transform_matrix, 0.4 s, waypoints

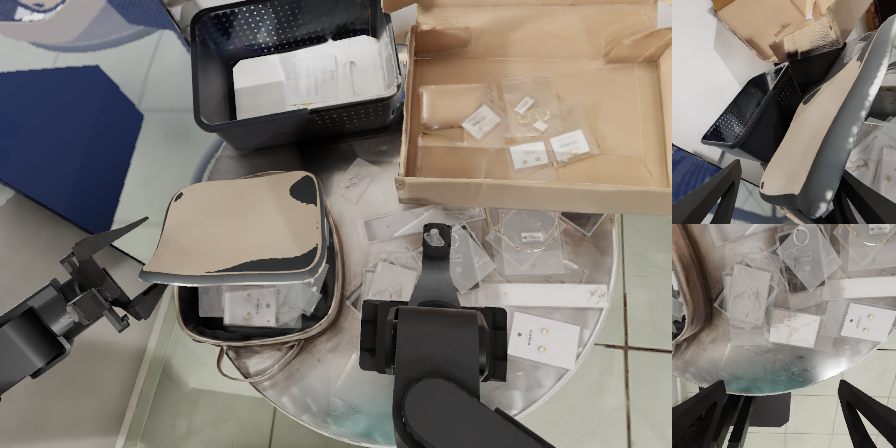R 441 -222 155, 15 0 -99, 5 -100 1, 89. L 505 103 160, 75 -63 -20, -63 -57 -53, 66. Camera 378 -206 750, 28 16 -95, 14 -98 -13
right matrix: 0.988 0.052 0.145 0.441 0.053 -0.999 0.000 -0.222 0.145 0.008 -0.989 0.155; gripper: 0.089
left matrix: -0.219 -0.626 0.748 0.505 -0.523 -0.572 -0.632 0.103 0.824 -0.530 -0.202 0.160; gripper: 0.066

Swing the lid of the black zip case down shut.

right matrix: 0.988 0.054 0.143 0.440 0.054 -0.999 0.001 -0.221 0.143 0.007 -0.990 0.154; gripper: 0.090
left matrix: -0.375 -0.515 0.771 0.477 -0.680 -0.413 -0.606 0.110 0.630 -0.751 -0.195 0.134
